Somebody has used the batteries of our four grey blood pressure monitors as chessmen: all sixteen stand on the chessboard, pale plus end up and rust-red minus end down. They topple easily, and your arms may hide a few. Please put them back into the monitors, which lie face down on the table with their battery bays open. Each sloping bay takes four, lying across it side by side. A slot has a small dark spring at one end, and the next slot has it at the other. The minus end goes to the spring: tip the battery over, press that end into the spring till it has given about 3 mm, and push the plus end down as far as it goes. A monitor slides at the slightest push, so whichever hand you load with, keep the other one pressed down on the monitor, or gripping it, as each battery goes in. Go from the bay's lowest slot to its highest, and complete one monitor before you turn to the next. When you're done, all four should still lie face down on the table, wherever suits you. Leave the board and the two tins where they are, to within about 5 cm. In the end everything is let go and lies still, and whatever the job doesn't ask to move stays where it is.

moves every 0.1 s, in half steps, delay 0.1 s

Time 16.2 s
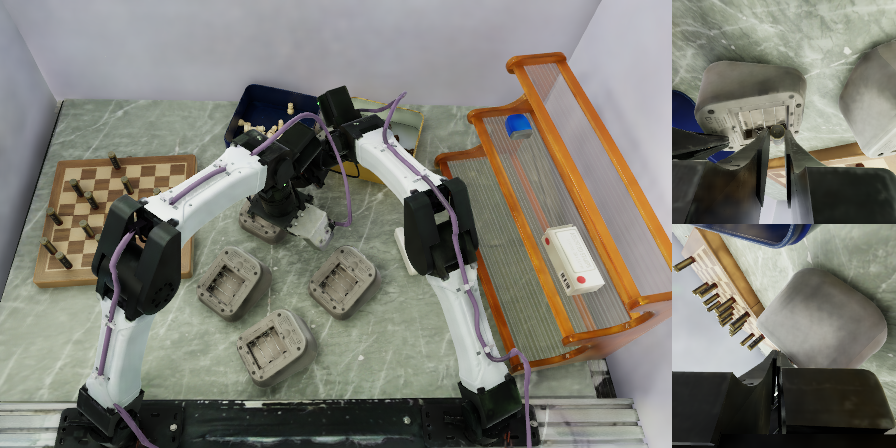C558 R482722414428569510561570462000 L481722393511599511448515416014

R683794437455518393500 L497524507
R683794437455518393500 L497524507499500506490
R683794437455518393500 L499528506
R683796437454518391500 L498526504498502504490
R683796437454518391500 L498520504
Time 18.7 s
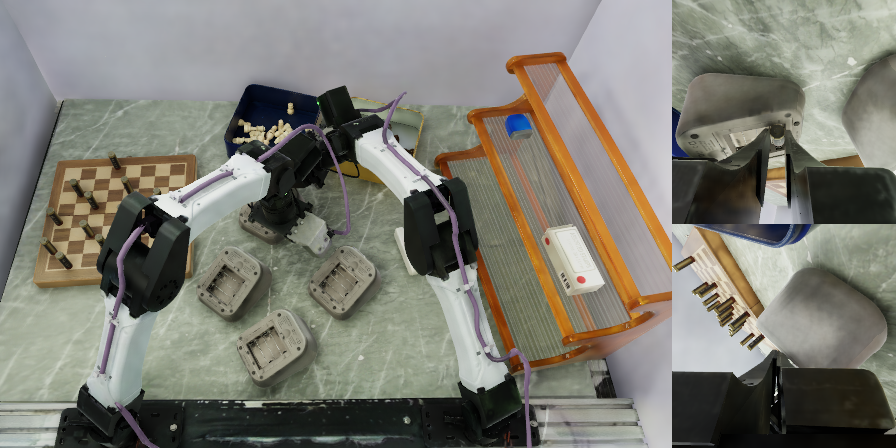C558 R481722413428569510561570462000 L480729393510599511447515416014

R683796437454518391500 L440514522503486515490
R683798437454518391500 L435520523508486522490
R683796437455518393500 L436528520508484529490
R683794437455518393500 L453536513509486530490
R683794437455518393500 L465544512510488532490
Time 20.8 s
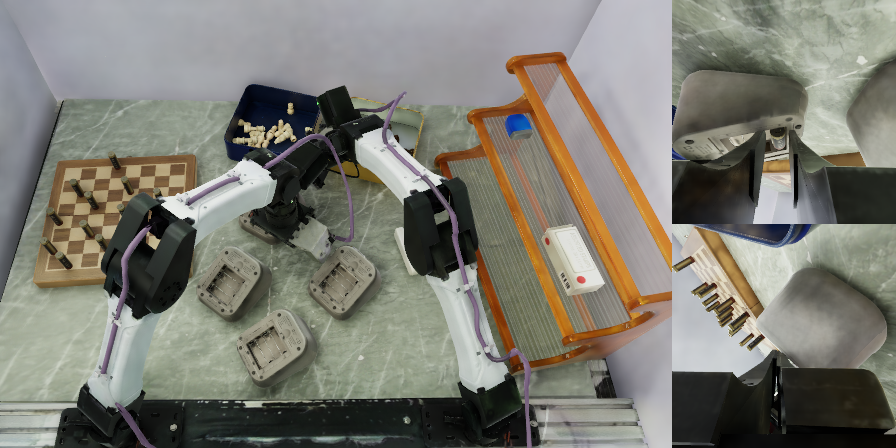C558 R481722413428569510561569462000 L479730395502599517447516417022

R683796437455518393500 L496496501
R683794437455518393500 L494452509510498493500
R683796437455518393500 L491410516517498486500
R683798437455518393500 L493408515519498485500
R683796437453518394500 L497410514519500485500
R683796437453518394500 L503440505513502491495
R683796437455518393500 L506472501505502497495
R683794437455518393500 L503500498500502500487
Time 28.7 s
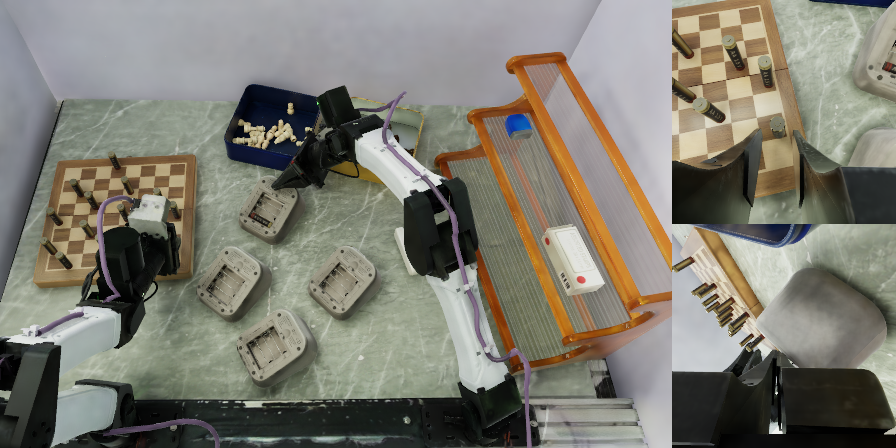C558 R482722413429569511562569462000 L432723383512538592599500488029

R683794437453518394500 L500488510507500500500
R683794437453518394500 L498490508507500500500
R683794437453518394500 L500490507507500500500
R683794437453518394500 L502492506
R683794437453518394500 L502496503
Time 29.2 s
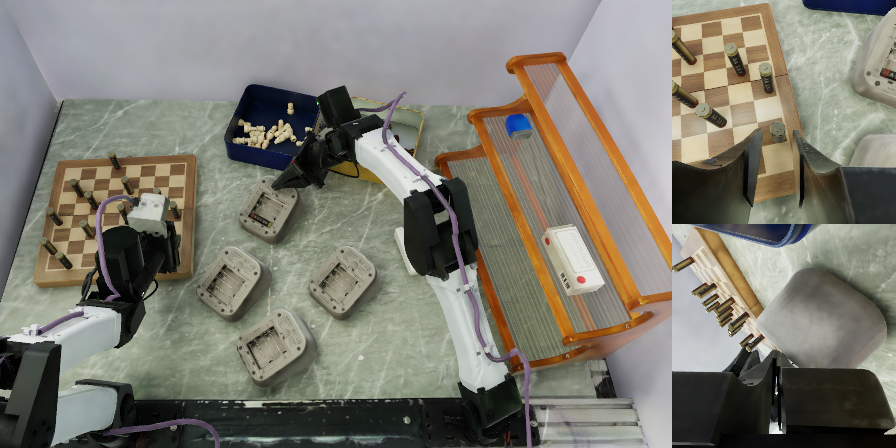C558 R482722413429569511562569462000 L433722384512536593599500488029

R683794437453518394500
R683794437453518394500 L499504498
R683794437453518394500 L498506497
R683794437453518394500 L498506497
R683794437453518394500 L499508496
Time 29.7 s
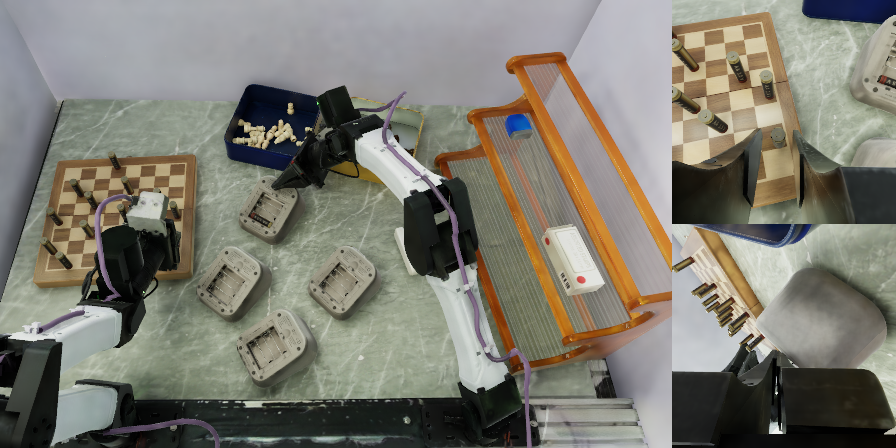C558 R482722413429569511562569462000 L433721385512534593599500488029

R683794437453518394500 L499508496
R683794437453518394500 L499508496
R683794437453518394500 L498506497
R683794437453518394500 L499506496
R683794437453518394500 L501506494
R683794437453518394500 L499506496
R683794437453518394500 L499506496
R683794437453518394500 L499506496
R683794437453518394500 L502506496
R683794437453518394500 L501504497
R683794437453518394500
R683794437453518394500
R683794437453518394500
R683794437453518394500 L499502498498500501471
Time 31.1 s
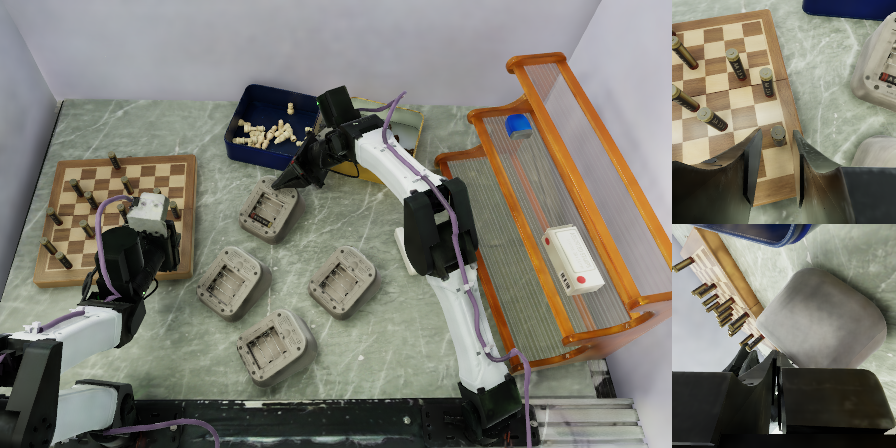C558 R482722413429569511562569462000 L433721385512534593599500488029

R683794437453518394500 L499502498497500499471
R683794437453518394500 L499502498497500499482
R683794437453518394500 L499502498497500499488
R683794437453518394500 L502502499497500499488
R683794437453518394500 L502502499498500501487
R683794437453518394500 L503502486488500496490
R683794437453518394500 L502502474477498494490
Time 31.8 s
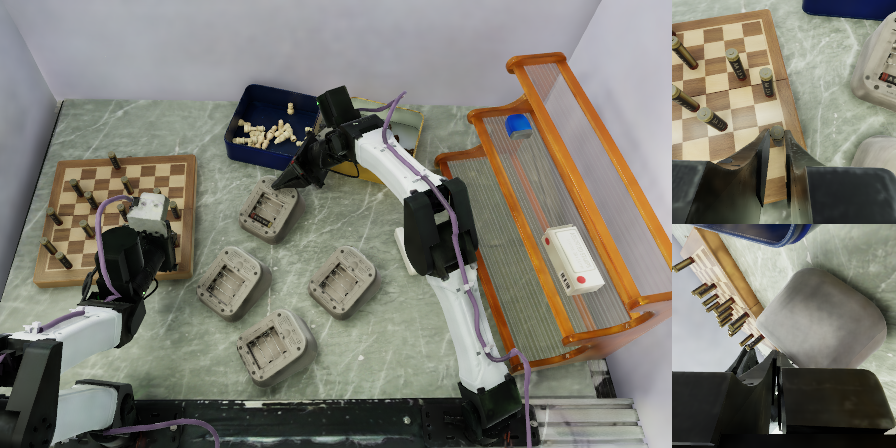C558 R482722413429569511562569462000 L433721384512535593599500487013

R683794437453518394500 L505470465451480464490
R683794437453518394500 L513436462430464434490
R683794437453518394500 L534426486418446416490
R683794437453518394500 L550444499410438409490
R683794437453518394500 L565508499398432415490
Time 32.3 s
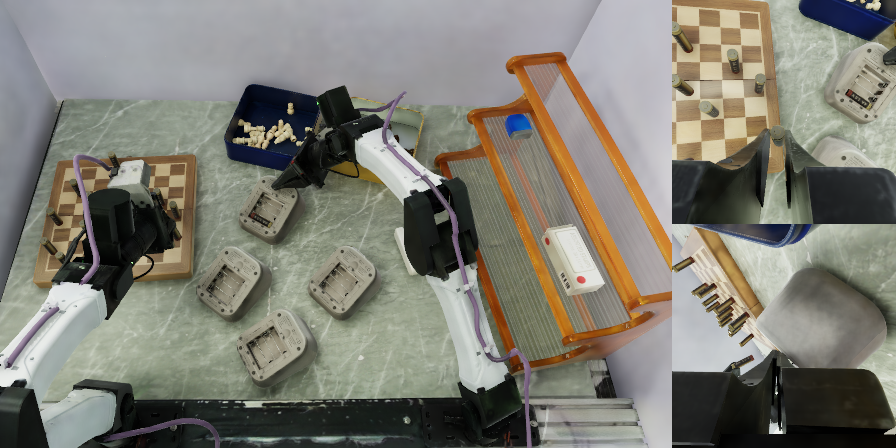C558 R482722413429569511562569462000 L436704385512555583595469508013

R683794437453518394500 L571548494392428424490
R683794437453518394500 L580552493396424438490
R683794437453518394500 L583526504408420452490
R683794437453518394500 L589506531427424465490
R683794437453518394500 L593504547439430474490
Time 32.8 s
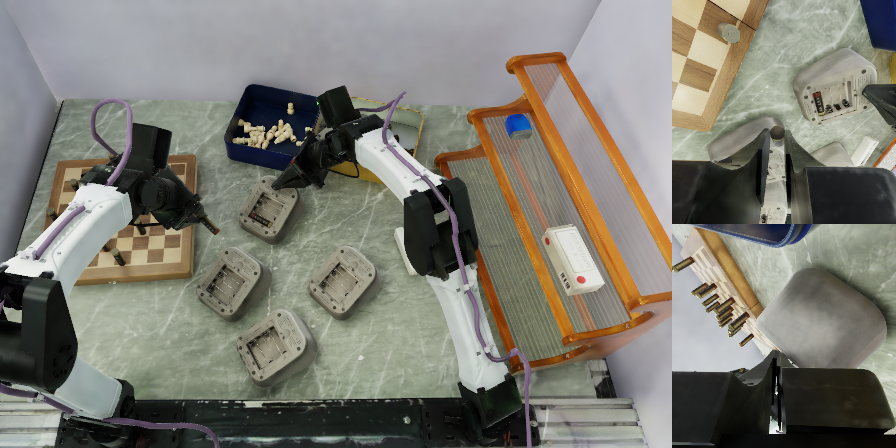C558 R482722413429569511562569462000 L449712389513588546569459559013

R683794437453518394500 L599512566460450484490
R683794437453518394500 L603520582478468489490
R683794437453518394500 L571538558487482495490
R683794437453518394500 L540554530489488498490
R683794437453518394500 L508550504489490502490
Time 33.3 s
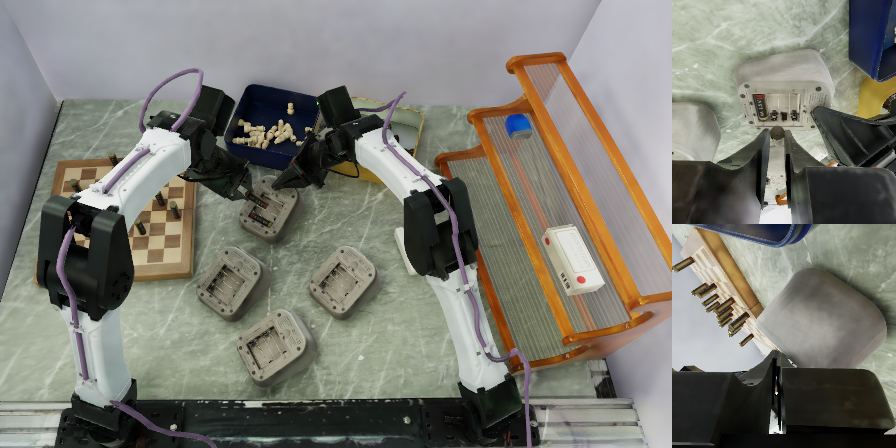C558 R482722413429569511562569462000 L468716402514595529552468579014

R683794437453518394500 L501536502492492503490
R683794437453518394500 L499526503497494502490
R683794437453518394500 L498524504497494502490
R683794437453518394500 L498520504
R683794437453518394500 L498520504
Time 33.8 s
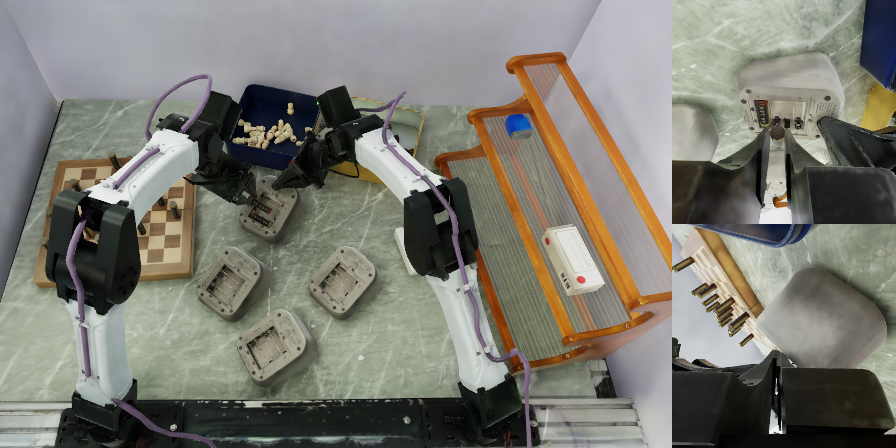C558 R482722413429569511562569462000 L469719402513596526550471582014

R683794437453518394500 L496520505
R683794437453518394500 L496520505
R683794437453518394500 L496518505
R683794437453518394500 L497512502
R683794437453518394500 L497504502
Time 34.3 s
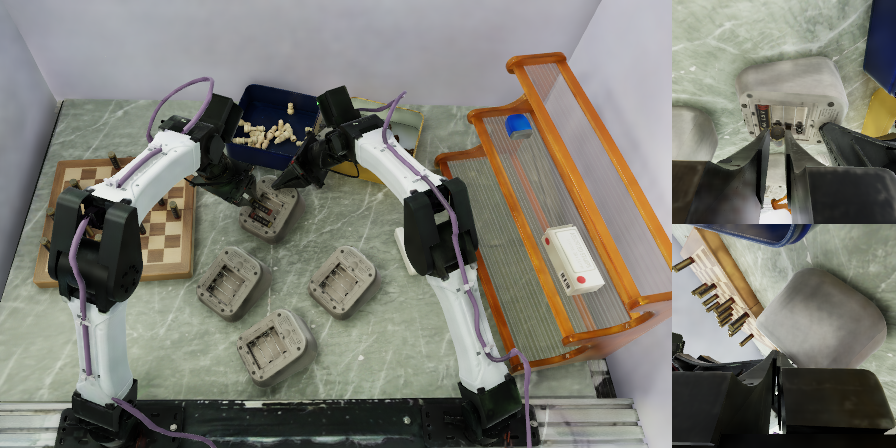C558 R482722413429569511562569462000 L469722402513596525549472583014

R683794437453518394500
R683794437453518394500 L499496503
R683794437453518394500 L498496501
R683794437453518394500
R683794437453518394500
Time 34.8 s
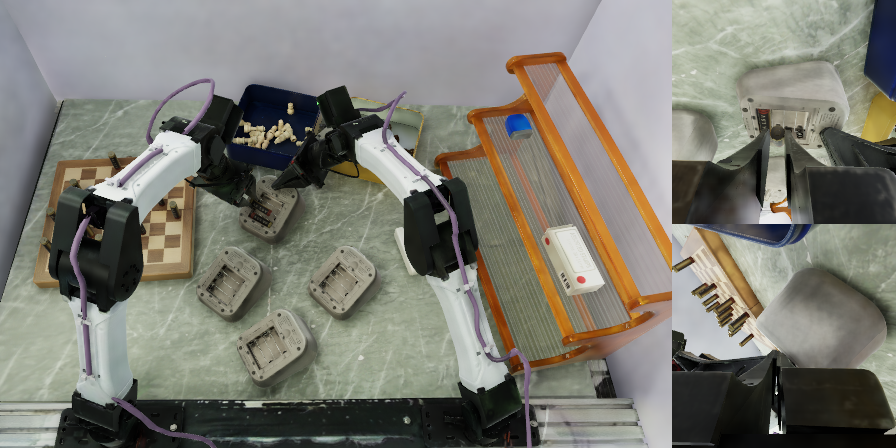C558 R482722413429569511562569462000 L468722403512596525548472583014

R683794437453518394500 L500496500
R683794437453518394500 L502496499
R683794437453518394500
R683794437453518394500
R683794437453518394500
R683794437453518394500
R683794437453518394500
R683794437453518394500
R683792437453518394500
R683794437453518394500
R683794437453518394500 L501502504
R683794437453518394500 L502508506503502501490
R683794437453518394500 L502516506500502500490
R683794437453518394500 L503522508
R683794437453518394500 L502530503496502501490
R683794437453518394500 L501536502494502502490
R683794437453518394500 L502540499491502501490
R683794437453518394500 L502538499491502501490
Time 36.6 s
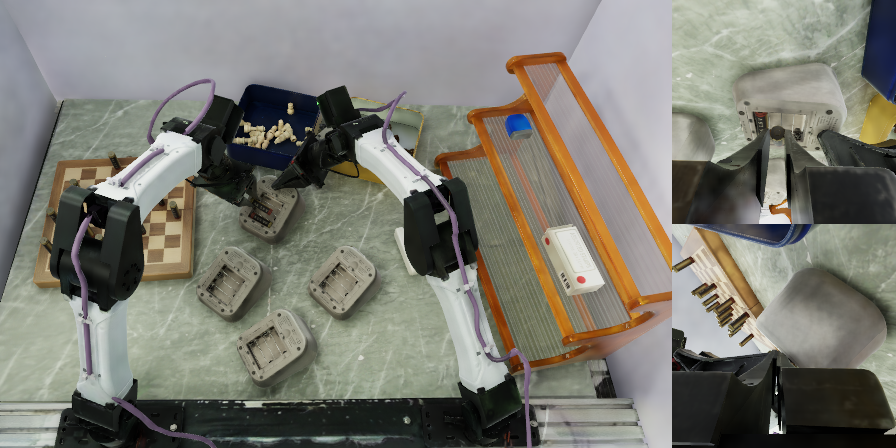C558 R482722413429569511562569462000 L469724403512596525548472583014

R683794437453518394500 L502528499494502502490
R683794437453518394500 L503522501
R683794437453518394500 L503516501
R683794437453518394500 L503516501
R683794437453518394500 L503516501
R683794437453518394500 L503516501
R683794437453518394500 L503514501
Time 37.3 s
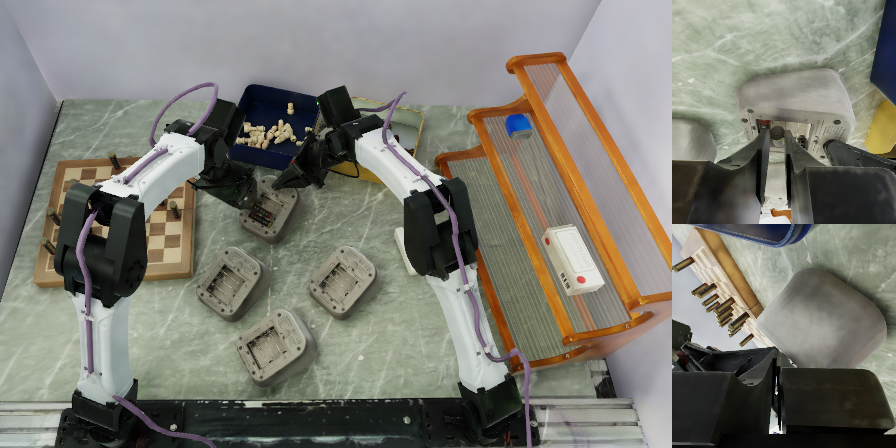C558 R482722413429569511562569462000 L468726403511597523548474584014

R683794437453518394500 L503510501
R683794437453518394500
R683794437453518394500
R683794437453518394500
R683794437453518394500 L503504498504502499490
R683794437453518394500 L503508498507502500490
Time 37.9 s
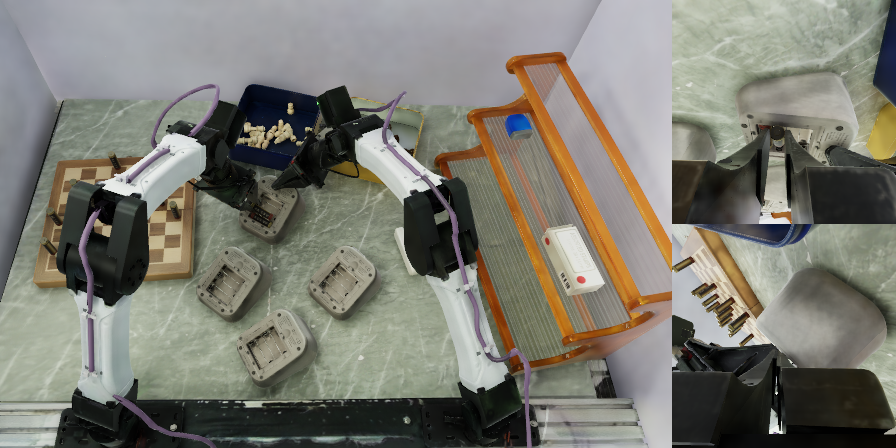C558 R482722413429569511562569462000 L469728404511597523549475583014

R683794437453518394500 L511514488503504498490
R683794437453518394500 L517518479499504496490
R683794437453518394500 L533520463489508491490
R683794437453518394500 L547522445483514485490
R683794437453518394500 L550530441476516483490
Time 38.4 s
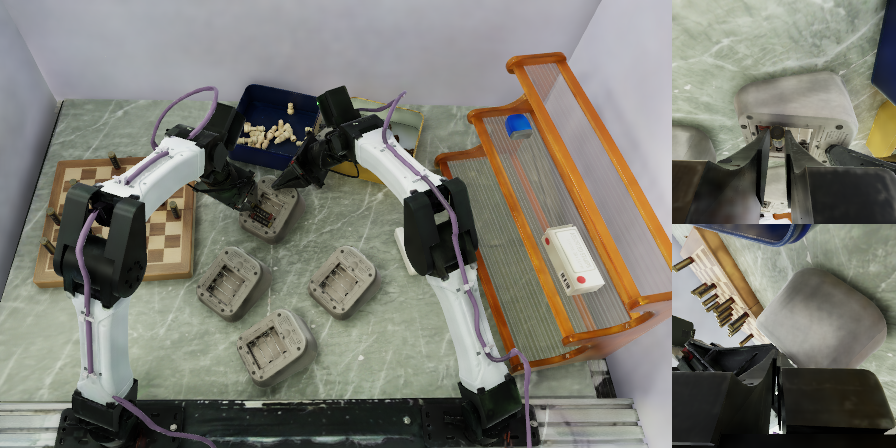C558 R481722413429569511562569463000 L469728404512596525549472582014

R683794437453518394500 L552538438471518476490
R683794437453518394500 L532546451470516477490
R683794437453518394500 L526556460469514476490
R683794437453518394500 L525552459469514480490
R683794437453518394500 L525544456473512485490
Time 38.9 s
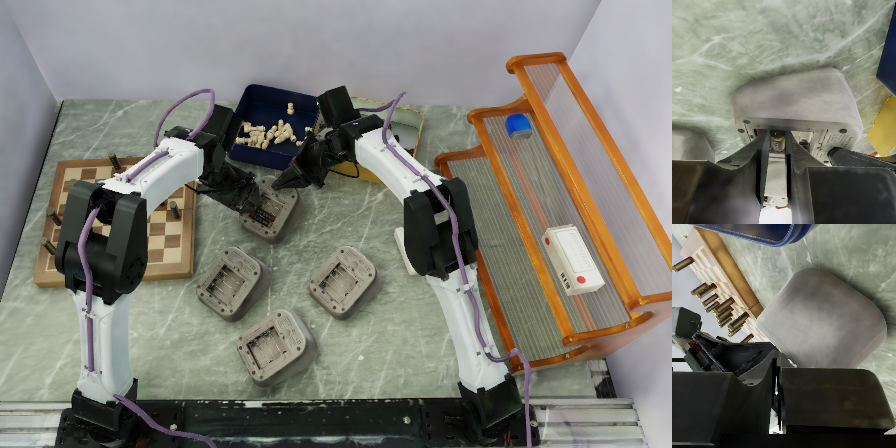C558 R481722413429569511562569463000 L470730403519596522550471582014

R683794437453520394500 L523540455476510490490
R683794437453518394500 L523540455477508492490
R683794437453518394500 L523540455477508492490
R683794437453518394500 L523540455475508493490
R683794437453518394500 L523540455475508493490
R683794437453518394500 L523540455475506493490
R683792437453518394500 L523540455477506492490
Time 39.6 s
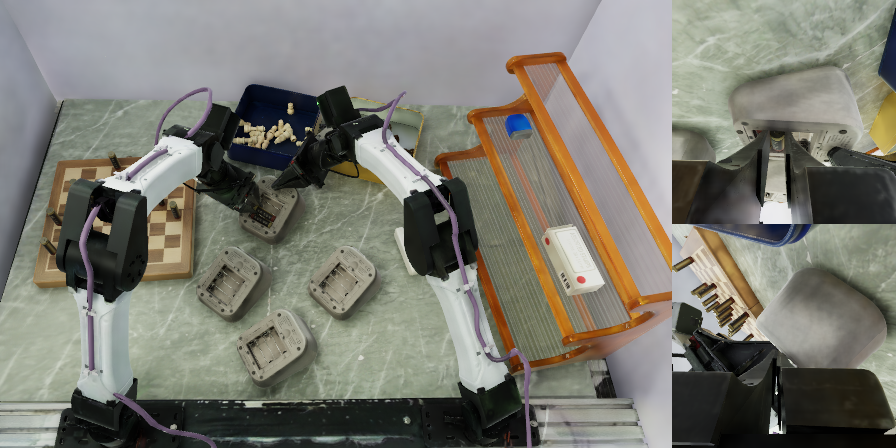C558 R481722413429569511562569463000 L471730403522595521551471581013

R683794437453518394500 L523540455477506492490
R683794437453518394500 L513516476489504495490
R683794437453518394500 L503490501502500499490
R683792437453518394500 L503492498502500499514
R683794437453518394500 L503492498502500499508
R683794437453518394500 L505492497502500499507
R683794437453518394500 L502494492
R683794437453518394500 L502494492
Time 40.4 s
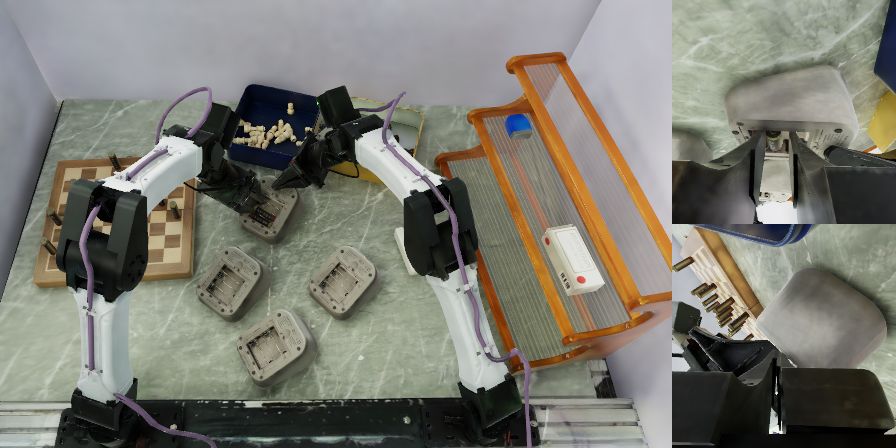C558 R482722413429569511562569463000 L471730404522595522551469580021

R683794437453518394500 L502496492
R683794437453518394500 L502496492
R683794437453518394500 L506448488508500497500
R683792437453518394500 L510400486515500494500
R683794437453518394500 L510398486517500493500
R683794437453518394500 L504408495517498493500
R683794437453518394500 L497448502509496496500
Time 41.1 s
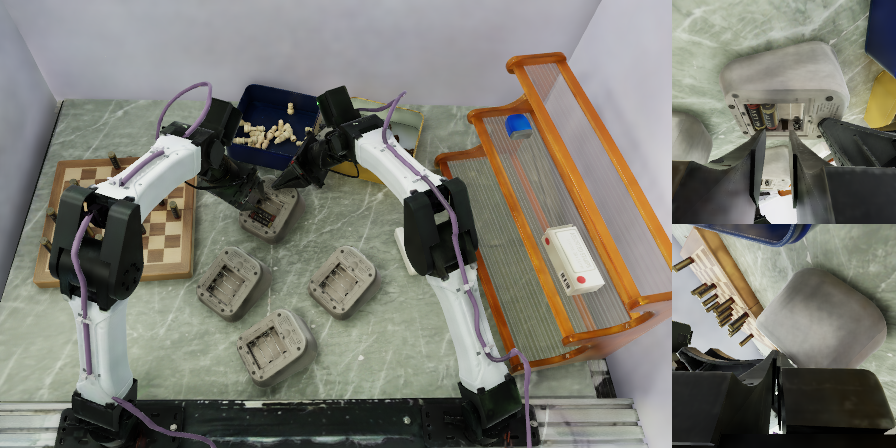C558 R482722413429569511562569463000 L473721402524593526553465577021

R683794437453518394500 L493488500
R683794437453518394500 L493512500494496502486
R683794437453518394500 L493524500491496501486
R683794437453518394500 L493546497485496503491
R683794437453518394500 L493566497482496505500
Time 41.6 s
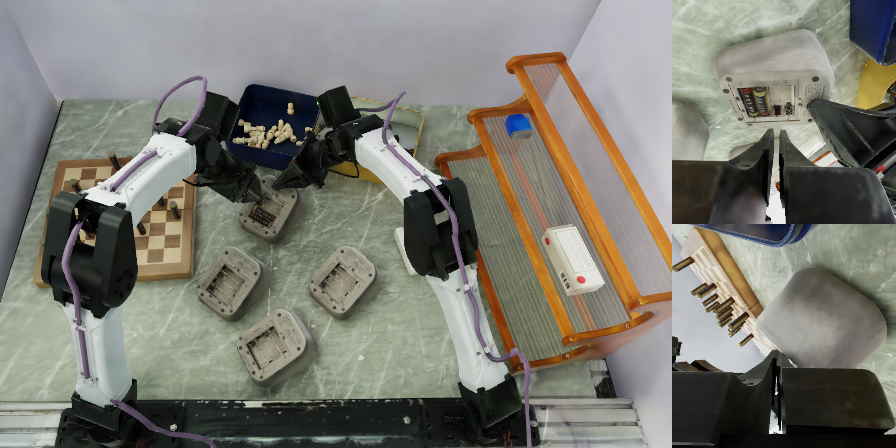C558 R482722413429569511562569463000 L473718402525593527553463577005

R683794437453518394500 L492576496480496506500
R683794437453518394500 L491572497482496505500
R683794437453518394500 L486570505488494508500
R683794437453518394500 L482572513494492512500
R683794437453518394500 L481560515498492511500
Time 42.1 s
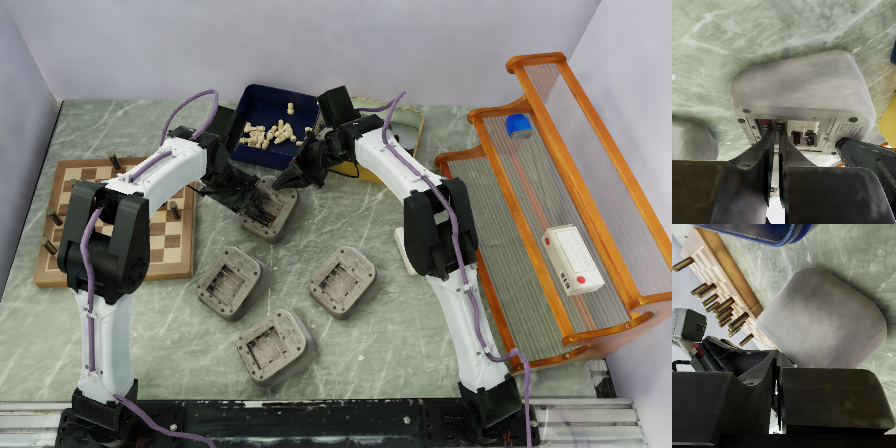C558 R481722413429569511562569463000 L473729401522596518554473580005

R683794437453518394500 L481558515498492511500
R683792437453518394500 L481556515498492511500
R683794437453518394500 L481556515498492511500
R683794437453518394500 L481556515498492511500
R683794437453518394500 L481556515498492511500
R683792437453518394500 L481556515498492511500
R683794437453518394500 L481556515498492511500
R683794437453518394500 L487510506502500506500
R683794437453518394500 L493464497507510500500
R683794437453520394500 L485424510544540504500
R683794437453518394500 L478384525581568508500
R683794437453518394500 L450366540610580519524
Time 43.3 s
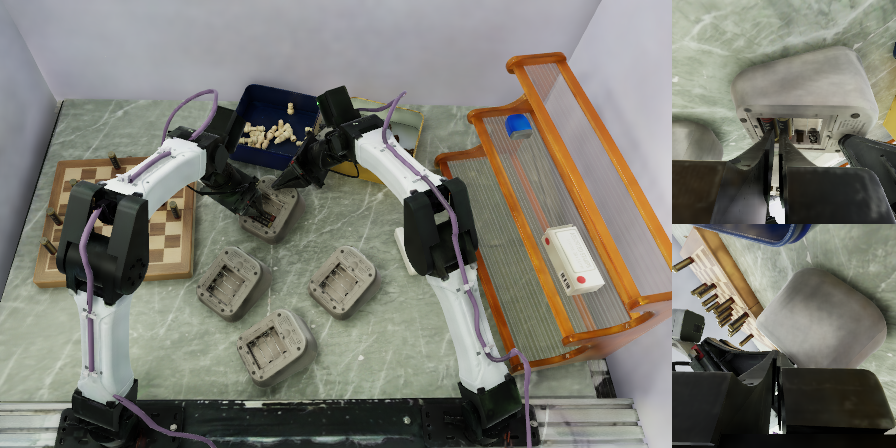C558 R482722413429569511562569463000 L472728399523595520560470574005

R683794437453518394500 L427358567632580526524
R683794437453518394500 L409384573633568537517
R683794437453518394500 L391414571626554549500
R683794437453518394500 L390426559621540560500
R683794437453518394500 L393420549619532566500
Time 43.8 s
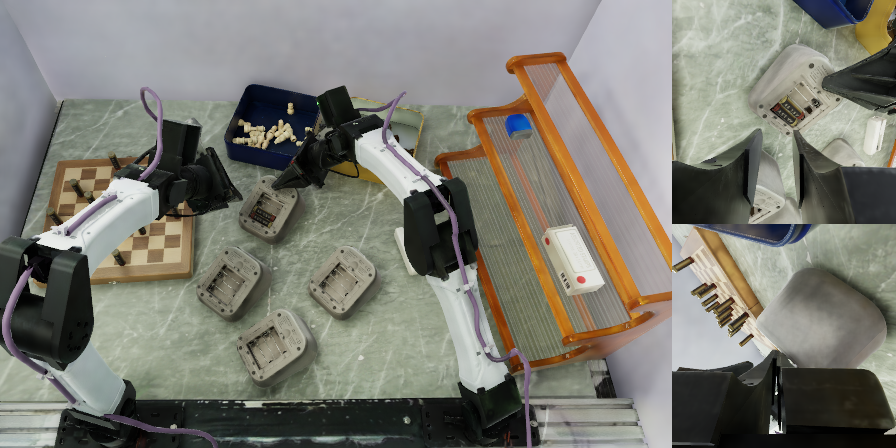C558 R482722413429569511562569463000 L457714399528571565589456510029

R683794437453518394500 L392414538611522566500
R683794437453518394500 L388410528607512567500
R683794437453520394500 L394426515588500553500
R683794437453518394500 L402444502571494543500
R683794437453518394500 L419468510548490528500
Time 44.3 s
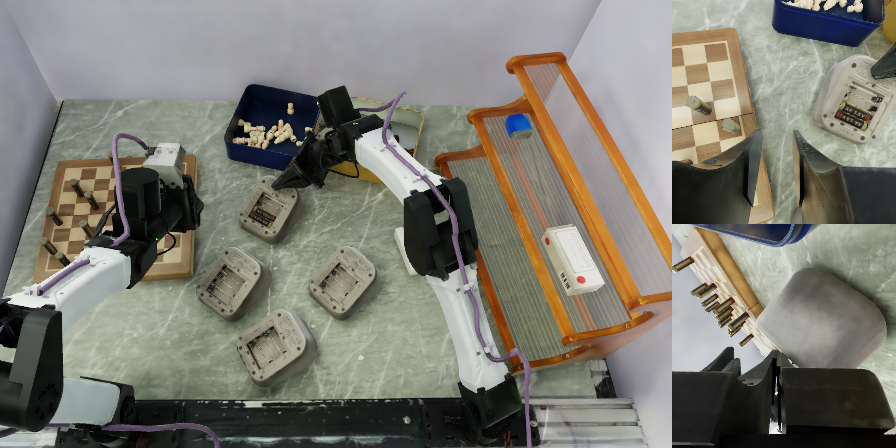C558 R482722413429569511562569463000 L442713396519546587598488485029

R683794437453518394500 L432490518534488518500
R683794437453518394500 L453498527521490510500
R683794437453518394500 L469510526513492505500
R683794437453518394500 L480500524511494502500
R683794437453518394500 L482488520513494501500
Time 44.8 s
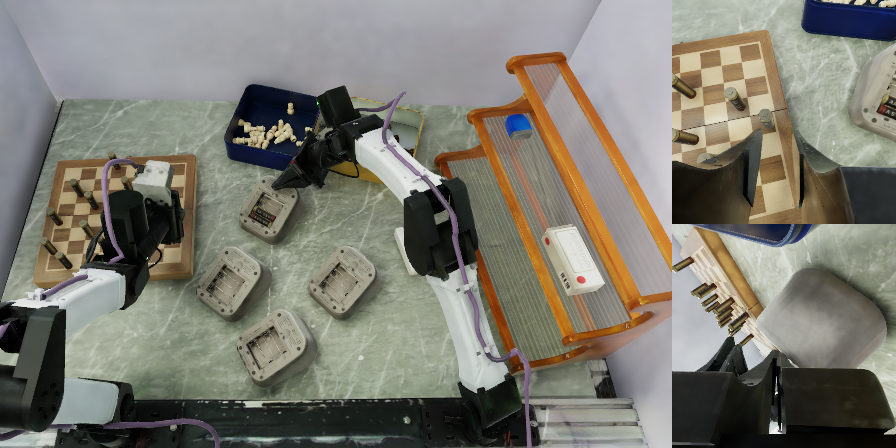C558 R482722413429569511562569463000 L434719395512540591599499487029

R683794437453518394500 L484476519516494501500
R683794437453518394500 L483474517516494501500
R683794437453518394500 L483476517513494501500
R683794437453518394500 L484478516513494501500
R683794437453518394500 L486480515512496499500
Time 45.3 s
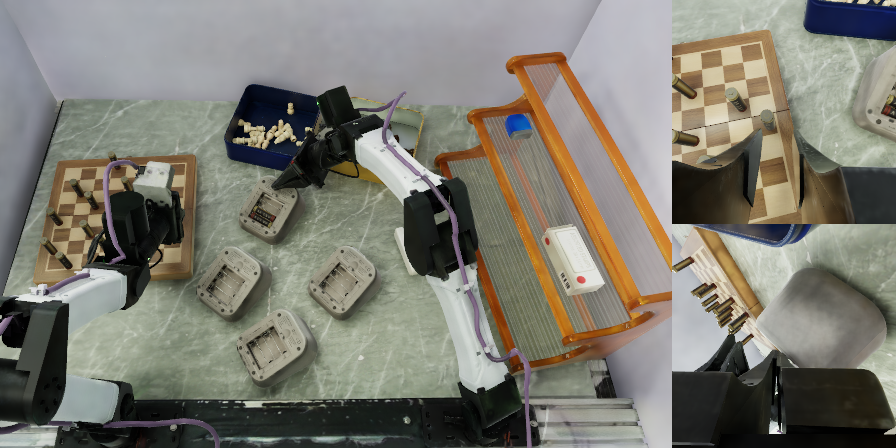C558 R482722413429569511562569463000 L433718396511538592599499488029

R683794437453518394500 L489484512510496500500
R683794437453518394500 L495492506
R683794437453518394500
R683794437453518394500
R683794437453518394500
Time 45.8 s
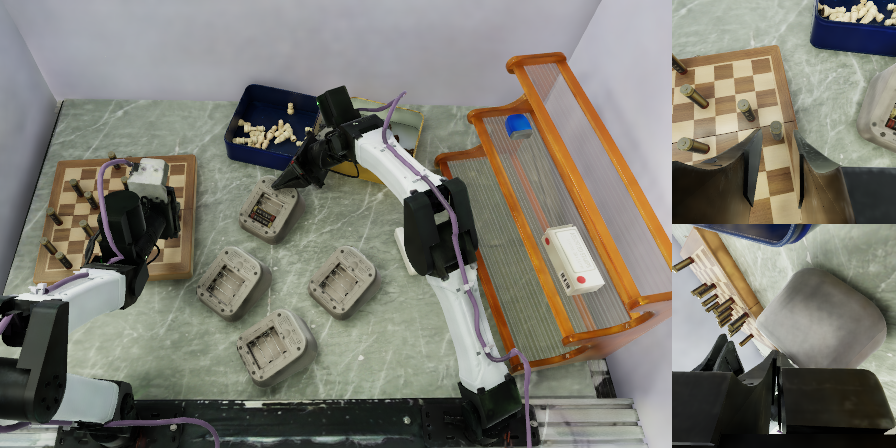C558 R482722413429569511562569463000 L432715398509533594600500490029

R683794437453518394500 L502504499
R683792437453518394500 L502504499
R683792437453518394500
R683794437453518394500
R683794437453518394500
R683794437453518394500 L499506506
R683794437453518394500 L495512511501496502500
R683794437453518394500 L497522517
R683794437453518394500 L498526521503498501500
R683794437453518394500 L500518517503500501500
R683794437453518394500 L502510513
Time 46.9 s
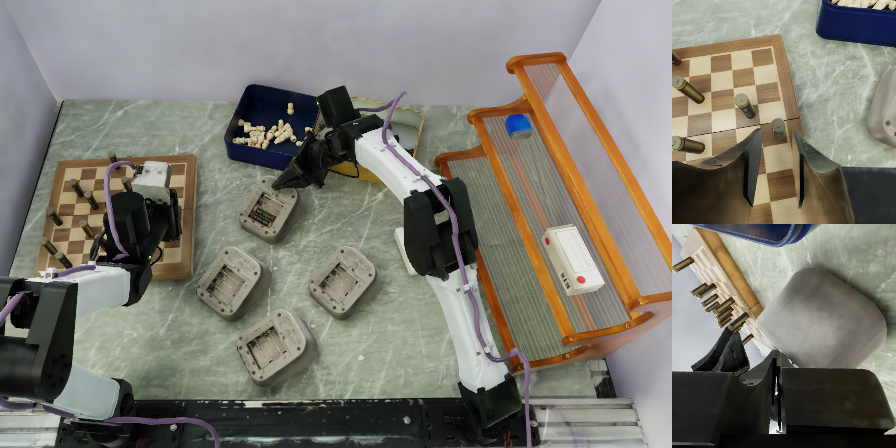C558 R482722413429569511562569463000 L431722399507537593600501492029

R683792437453518394500 L502496511
R683794437453518394500 L501490509
R683792437453518394500 L502490506
R683794437453518394500 L501492504
R683794437453518394500 L502494503
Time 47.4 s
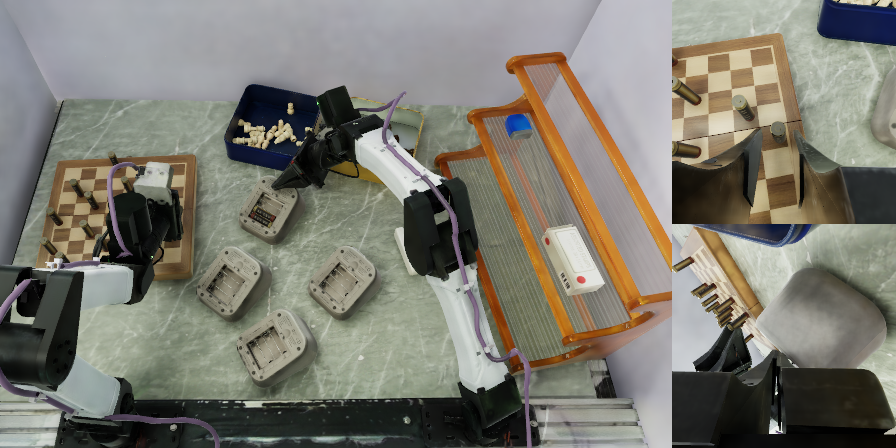C558 R482722413429569511562569463000 L431723400507536593600501492029

R683794437453518394500 L501494502
R683794437453518394500 L501496502
R683794437453518394500
R683792437453518394500
R683792437453518394500
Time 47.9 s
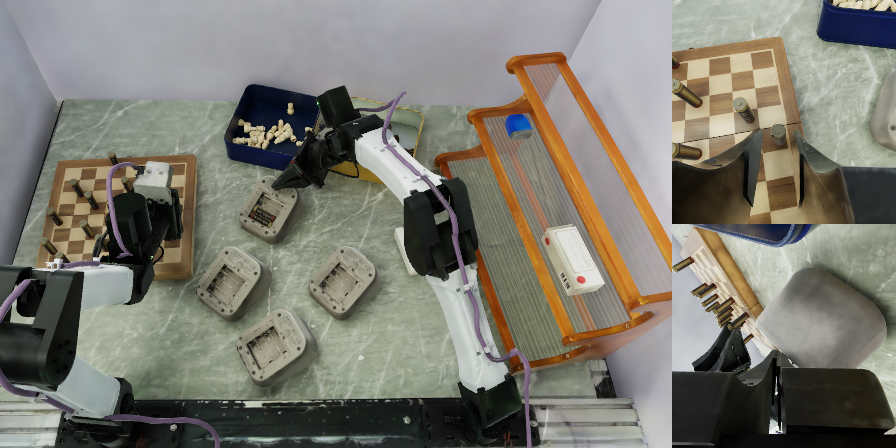C558 R482722413429569511562569463000 L431722401507535594600501492029

R683794437453518394500
R683794437453518394500
R683794437453518394500 L500500500498500501471
R683794437453518394500 L500500500498500501471
R683794437453518394500 L500500500498500501482
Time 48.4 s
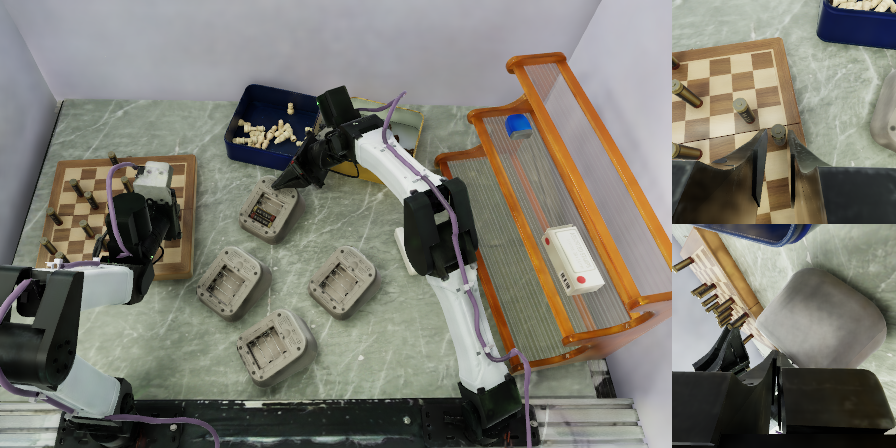C558 R482722413429569511562569463000 L431722401507534594600501492016

R683794437453518394500 L500500500497500499487
R683794437453518394500 L500500500497500499487
R683794437453518394500 L500500500497500499487
R683794437453518394500 L498500489489500505490
R683794437453518394500 L494500477480502509490
R683794437453518394500 L494464467463518538490
R683794437453518394500 L495428462451536566490
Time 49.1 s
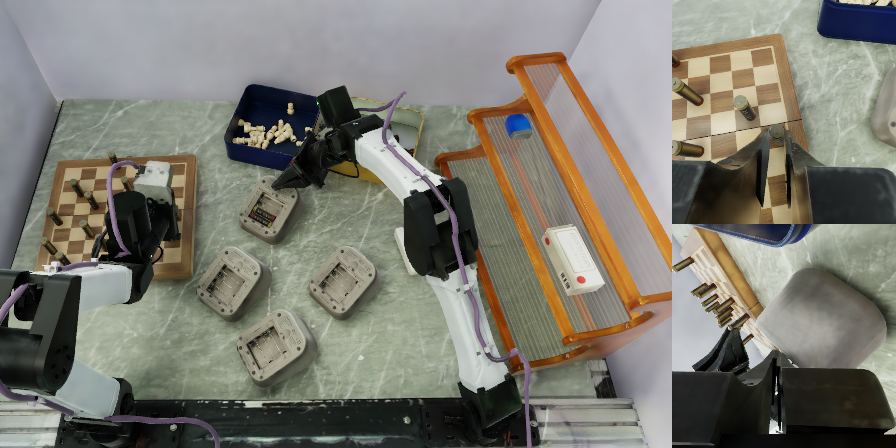C558 R482722413429569511562569463000 L431722399507539592599503490013

R683794437453518394500 L526418475450560586490
R683792437453518394500 L553438478450578593490
R683794437453518394500 L579500467444590592490
R683794437453518394500 L581544459440592590490
R683794437453518394500 L576550459446594584490
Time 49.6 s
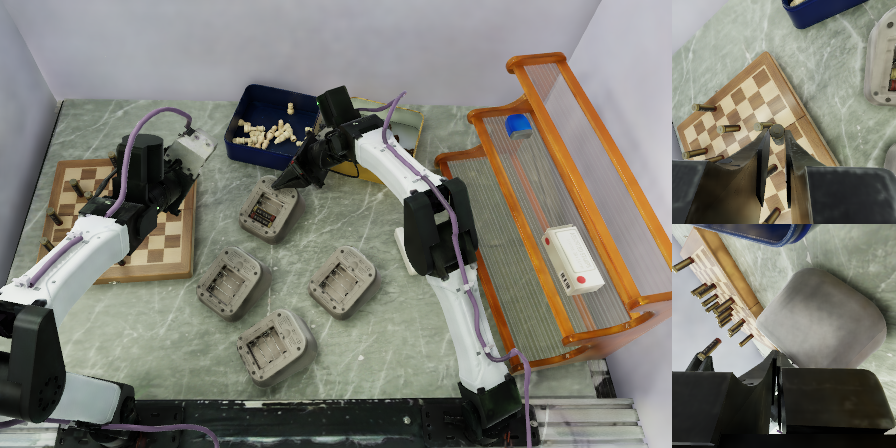C558 R482722413429569511562569463000 L439705401515560578579540453013

R683792437453518394500 L575534465453596576490
R683794437453518394500 L577514471460600569490
R683794437453518394500 L578508473464602564490
R683794437453518394500 L584510471465604555490
R683794437453518394500 L589512467465604551490
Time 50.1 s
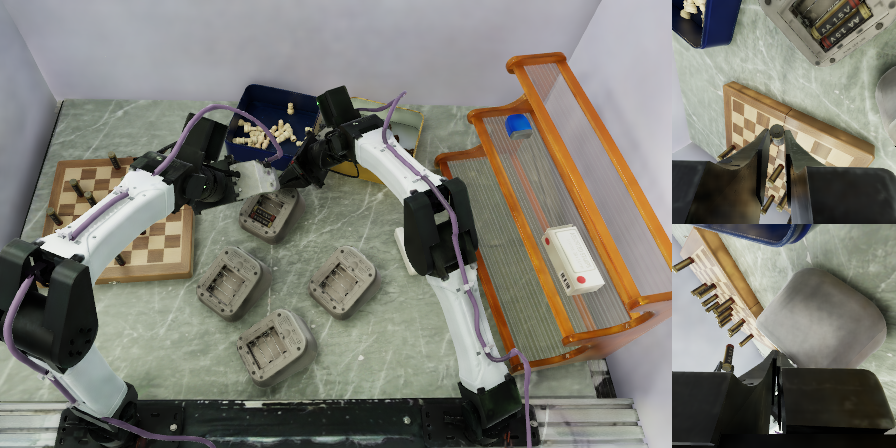C558 R482722413429569511562569463000 L457709399519586547511546412013

R683794437453518394500 L599510475472596541490
R683794437453518394500 L607508482478588532490
R683794437453518394500 L611512492488570518490
R683794437453518394500 L612518500494554509490
R683794437453518394500 L578538497493534505490
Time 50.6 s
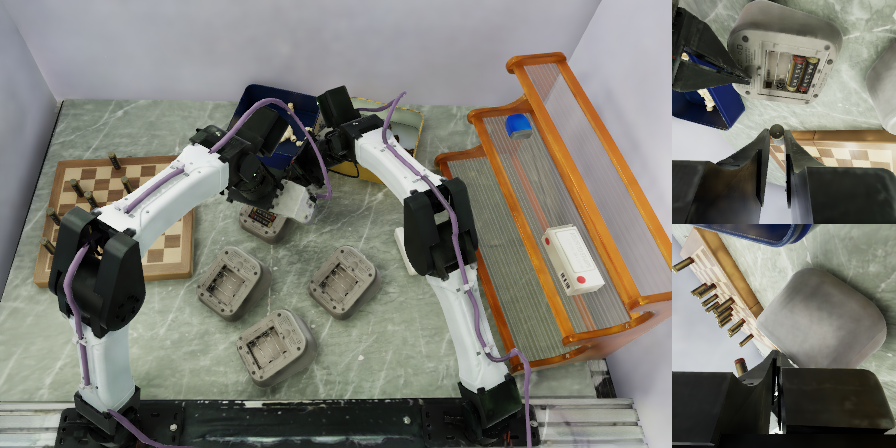C558 R482722413429569511562569463000 L477711400521593530460536416013

R683794437453518394500 L547556494489520505490
R683794437453518394500 L519552489488510504490
R683792437453520394500 L513542491489506502490
R683794437453518394500 L512524492494506499490
R683794437453518394500 L512516492496504498490
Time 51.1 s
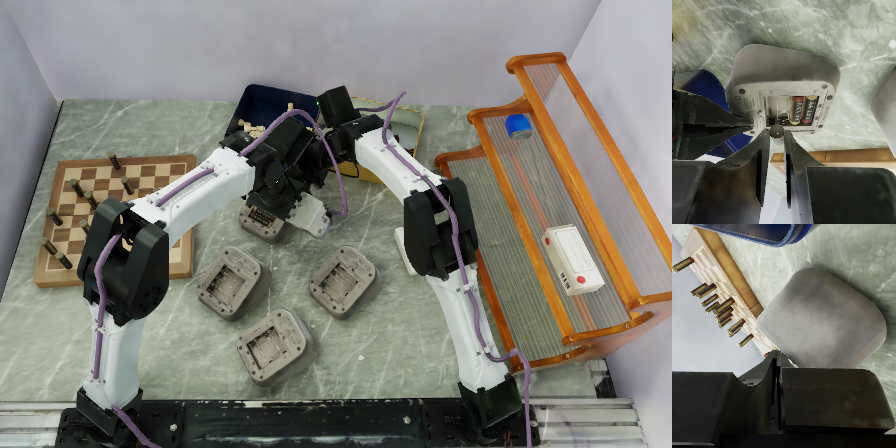C558 R482722413429569511562569463000 L482718400519595525453531418013

R683794437453518394500 L510512490496504498490
R683794437453518394500 L509514489493504497490
R683794437453518394500 L508514487493504497490
R683794437453518394500 L508514487493504497490
R683792437453518394500 L506514488493502500490
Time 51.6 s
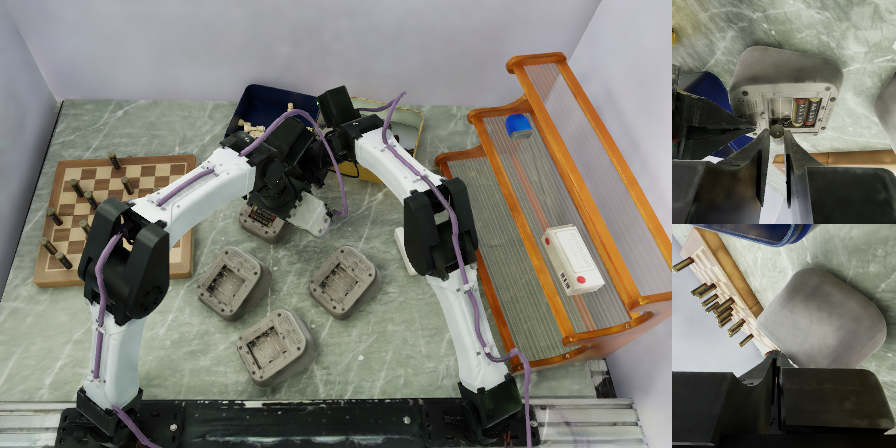C558 R482722413429569511562569463000 L482718400520595525452532418013

R683794437453518394500 L503512491
R683794437453518394500 L501508494
R683794437453518394500 L501504494
R683794437453518394500 L499498496
R683794437453518394500 L499498496
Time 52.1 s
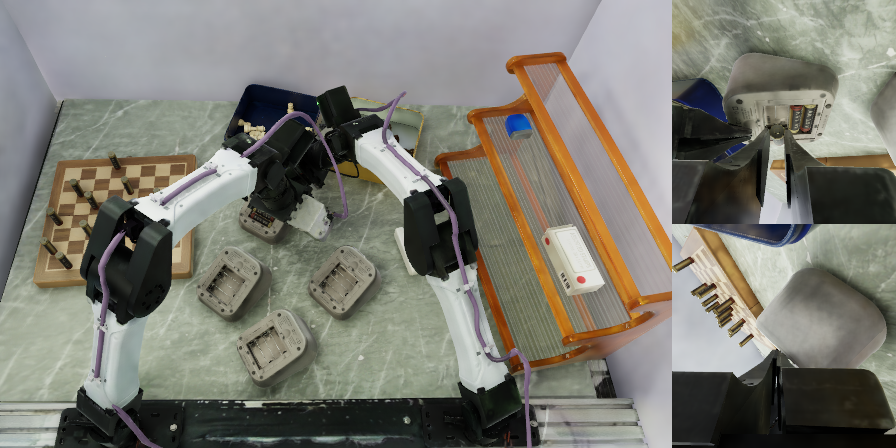C558 R482722413429569511562569463000 L483720399520595523452530418013

R683794437453518394500 L501498497
R683794437453518394500
R683794437453518394500
R683794437453518394500 L502496499
R683794437453518394500 L501496502
R683794437453518394500 L502496503
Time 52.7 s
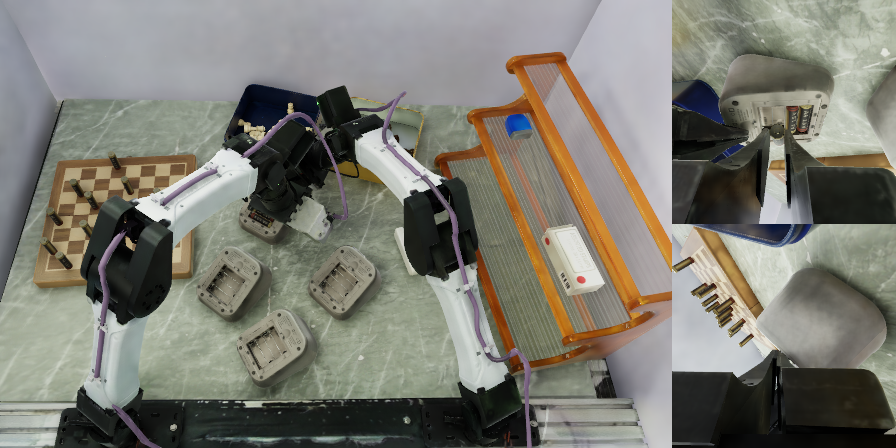C558 R482722413429569511562569463000 L482721398520596522451529418013

R683794437453518394500 L501494504
R683794437453518394500 L501494504
R683794437453518394500 L501494504
R683794437453518394500 L501496504
R683794437453518394500 L499496503
R683794437453518394500
R683794437453518394500
